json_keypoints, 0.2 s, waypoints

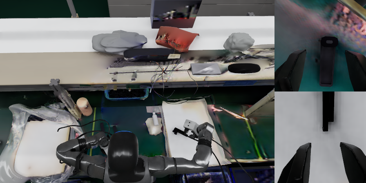R 191 -380 99, 12 19 -97, 85 -52 0, 33. L 123 116 33, -21 -14 -97, -55 83 0, 46. Camera -96 -29 1101, 51 -3 -86, -4 -100 1
{"right": {"points": [176.7, -403.1, 216.1, 168.4, -366.3, 99.2, 213.4, -393.7, 99.2]}, "left": {"points": [149.0, 132.6, 149.4, 105.1, 143.2, 33.3, 141.6, 87.8, 33.4]}}

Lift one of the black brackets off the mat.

{"right": {"points": [176.4, -403.4, 216.1, 168.1, -366.6, 99.2, 213.2, -394.1, 99.2]}, "left": {"points": [144.1, 133.2, 139.0, 98.7, 143.7, 23.6, 134.8, 88.4, 23.3]}}
